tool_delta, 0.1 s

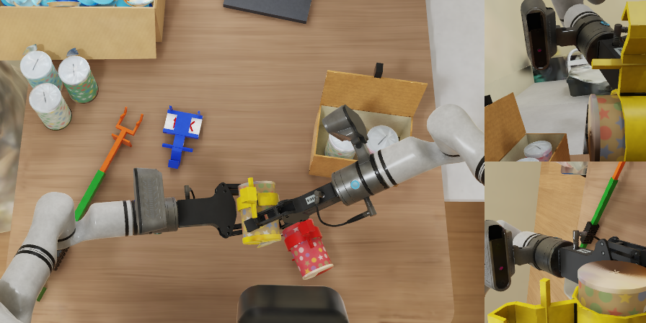R 32 1087 279, -85 45 -29, 42 90 15, 57. L 25 1131 321, 97 19 13, 11 12 -99, 41. Camera 1324, 0 94 34, 100 0 0

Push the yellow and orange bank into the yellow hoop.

R500500500500500500505 L501499500500500500459
